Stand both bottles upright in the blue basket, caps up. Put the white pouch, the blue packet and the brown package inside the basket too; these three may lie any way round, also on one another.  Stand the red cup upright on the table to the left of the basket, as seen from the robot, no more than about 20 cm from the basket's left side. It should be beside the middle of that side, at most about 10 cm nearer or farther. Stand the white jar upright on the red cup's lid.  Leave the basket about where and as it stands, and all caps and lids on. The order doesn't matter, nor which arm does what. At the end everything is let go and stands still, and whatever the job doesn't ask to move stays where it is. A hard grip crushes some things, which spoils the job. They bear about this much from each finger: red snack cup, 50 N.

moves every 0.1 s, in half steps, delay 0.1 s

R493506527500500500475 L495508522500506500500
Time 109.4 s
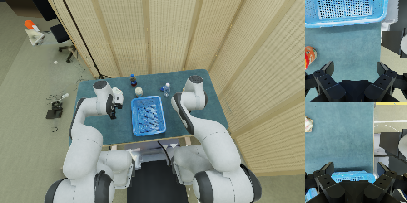C560 R555728363500600497506497400085e562642249 L431729358500600499504499400085e438641242

R484512552500500500475 L489514545500514500500
R470524597500500500478 L478528584500524500500
R462530618500500500487 L473534604500530500500
R460530630 L472538613500532500500
R461528626 L472536613500532500500
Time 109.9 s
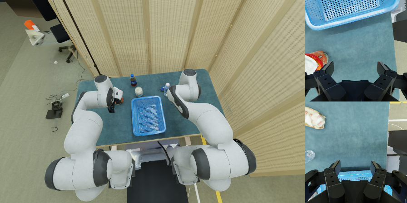C560 R547734387500600498507498400059e560636273 L426737378499600499481499402085e435636265

R463524626 L470534613500532498500
R463526626 L470536613500532498500
R462528628502500498500 L472536613500532498500
R462528628 L474536614500534500500
R463526622 L475534610500532500500
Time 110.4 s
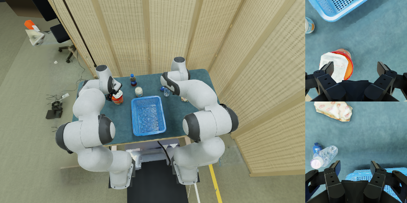C560 R537742420500600500507500400059e557638307 L418746407499600500452500412085e433637296

R466526619 L475532606500530498500
R475520590 L481522576500522498500
R480512562 L486514551498514498500
R493502525 L498504520498506500500
R497498508 L501500506
